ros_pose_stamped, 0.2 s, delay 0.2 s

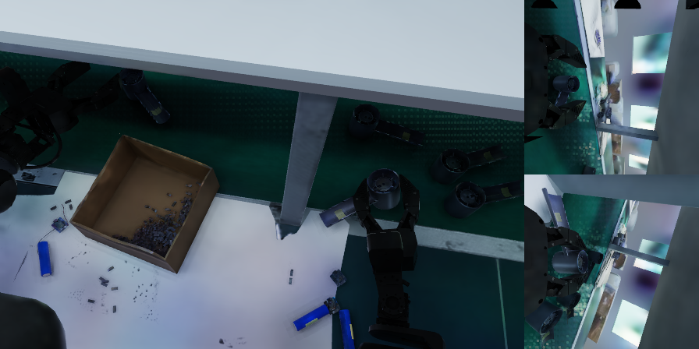R 483 -363 88, 98 8 -19, 13 -94 31, 60. L 633 251 129, 93 -32 -18, -33 -94 0, 82. Camera 120 -183 770, 45 8 -89, 17 -99 0
right_pose: {position: {x: 0.4828, y: -0.3633, z: 0.0880}, orientation: {x: 0.756, y: 0.154, z: 0.632, w: 0.078}}
right_gripper: {position: 0.0601}
left_pose: {position: {x: 0.6329, y: 0.2510, z: 0.1288}, orientation: {x: 0.757, y: -0.126, z: 0.632, w: 0.107}}
left_gripper: {position: 0.0824}

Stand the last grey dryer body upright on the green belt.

right_pose: {position: {x: 0.5403, y: -0.4144, z: 0.0707}, orientation: {x: 0.748, y: 0.014, z: 0.663, w: 0.009}}
right_gripper: {position: 0.0191}
left_pose: {position: {x: 0.6329, y: 0.2510, z: 0.1286}, orientation: {x: 0.757, y: -0.127, z: 0.632, w: 0.107}}
left_gripper: {position: 0.0820}
